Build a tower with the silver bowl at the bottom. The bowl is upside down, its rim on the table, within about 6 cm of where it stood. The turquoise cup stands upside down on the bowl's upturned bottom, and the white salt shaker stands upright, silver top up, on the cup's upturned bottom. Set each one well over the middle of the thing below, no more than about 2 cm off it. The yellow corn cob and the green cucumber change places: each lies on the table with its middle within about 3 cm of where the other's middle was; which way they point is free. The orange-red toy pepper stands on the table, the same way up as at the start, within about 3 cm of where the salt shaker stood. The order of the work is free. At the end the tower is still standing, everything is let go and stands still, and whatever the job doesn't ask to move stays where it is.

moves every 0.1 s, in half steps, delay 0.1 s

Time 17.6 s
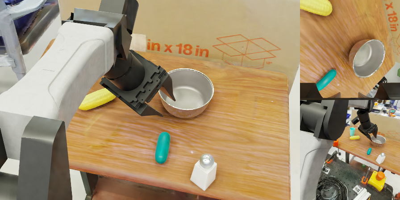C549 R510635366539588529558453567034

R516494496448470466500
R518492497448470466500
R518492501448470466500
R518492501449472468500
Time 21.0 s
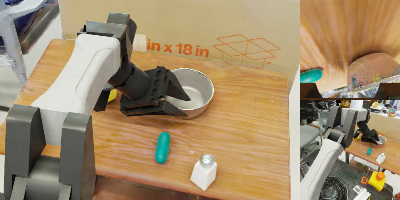C549 R521646373561579507522475594034

R501522502
R502520501499498502495
R502520501499500502495
R500518500499500502491
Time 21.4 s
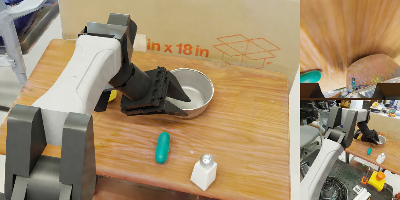C549 R521647373561579507521476595027

R501510502501500502491
R499508502502500501491
R498508499499500502493
R498506499499500502491
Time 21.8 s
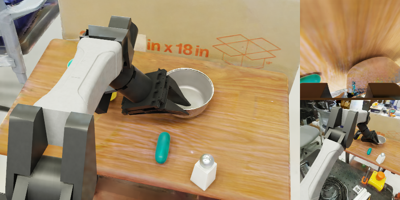C549 R521648373562578507521475594008

R498502499499500502495
R496502499499500502495
R496502499499500502495
R496488499499500502505
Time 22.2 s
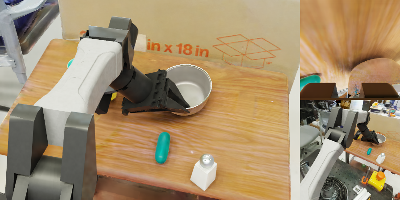C549 R521648373562578507521475594007

R494472498
R490446497
R489426495
R492440491
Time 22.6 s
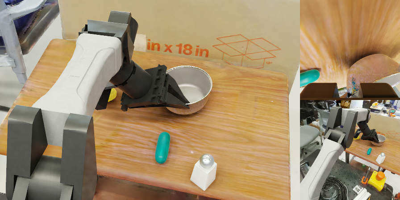C549 R521643374560579508521474594006

R497460489
R496484484494502498500
R497490489
R499488496
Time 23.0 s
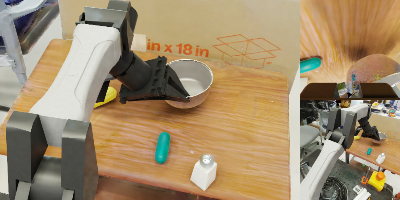C549 R521640373560580507521476595006

R499488498
R500486500
R499486502
R501486502
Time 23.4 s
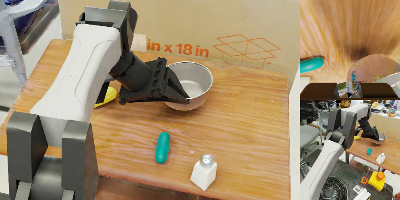C549 R521640372560580506522477595006

R501490502
R499494502
hold
hold
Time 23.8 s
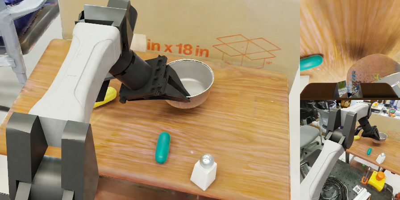C549 R521638372561579506522476594006

hold
hold
hold
hold
hold
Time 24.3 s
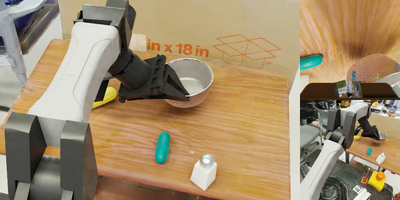C549 R520638373561579506522475594006

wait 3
R501502504509504505500
R500502508521510508500
R497500516533514514500
R496498522544518519500
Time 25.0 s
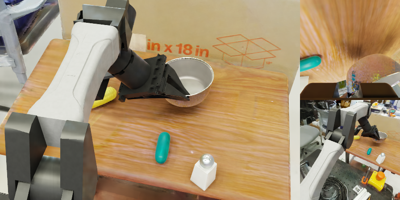C549 R520640373560579507525472593006

R494480527554522522500
R495460536563524521500
R499450539567524522500
R500454535565526521500
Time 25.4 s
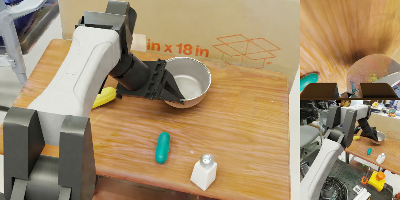C549 R518642376554582517537458583006

R499460537564524523500
R497466539562524523500
R497466539562524525500
R496462541563524525500
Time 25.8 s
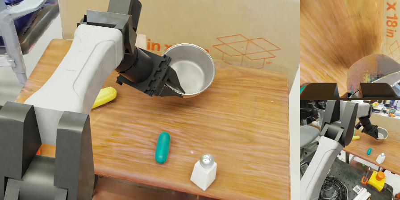C549 R518642379550581530551444565006

R498458541564524523500
R498452541564524523500
R500450544564524523500
R500448544564524523500
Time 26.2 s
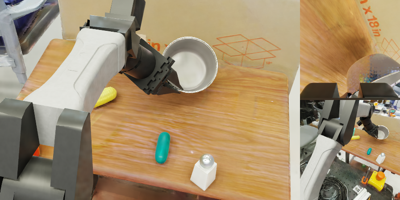C549 R517641382547577542564437544006

R500448542564522523500
R500448542564522523500
R502446542564522523500
R502442542566522524500
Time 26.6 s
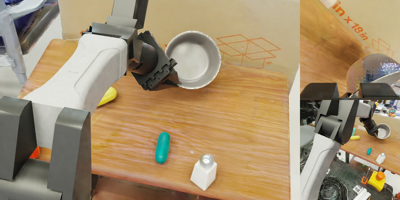C549 R517641386546571554575437520006

R502440542566522524500
R503438540566522524500
R503436540566522524500
R503434538565520521500
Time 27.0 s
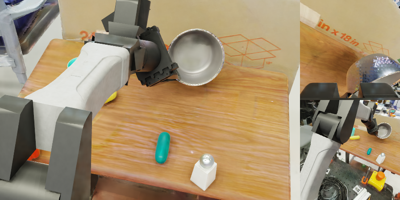C549 R517641390546562564582443495006

R502432536565520521500
R504432537567520522500
R504430535567520522500
R505428531567522522500
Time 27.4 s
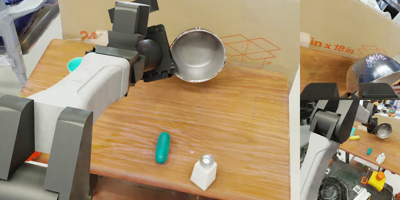C549 R516640394548551572586456474006

R506426529567522522500
R509424526567522522500
R510422524567522522500
R510420522567522520500
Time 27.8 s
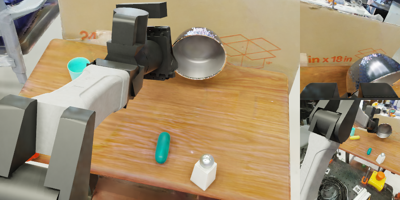C549 R516639397551539577586474456006

R509420517567522520500
R510424515565522519500
R509428513565520519500
R509430511565520519500
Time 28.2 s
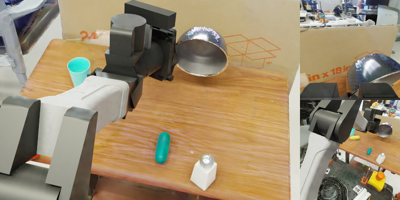C549 R517636400557525578581496442006

R508438509565520521500
R507446506563520521500
R503456505562518523500
R501470502560518522500
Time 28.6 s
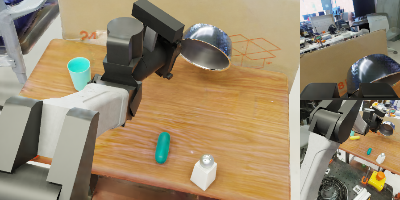C549 R519629401564509576573521435006

R498486501556516523500
R496496499554516522500
R495496496554516522500
R496492493556516523500
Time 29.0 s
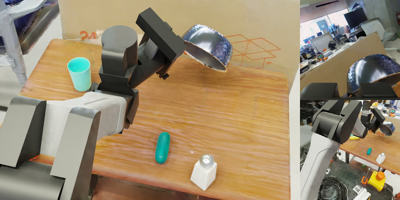C549 R519628402571498570564544437005

R497490491556516523500
R497488489556514521500
R498494487556514521505
R498498485556514521500
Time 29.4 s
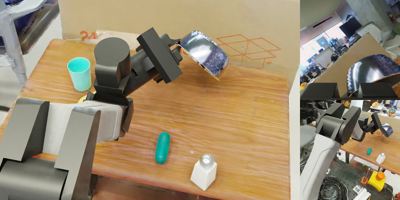C549 R518628402578489562553565445005

R498502485553514520500
R498502487551512517500
R497504489540508512500
R498502493532504505500
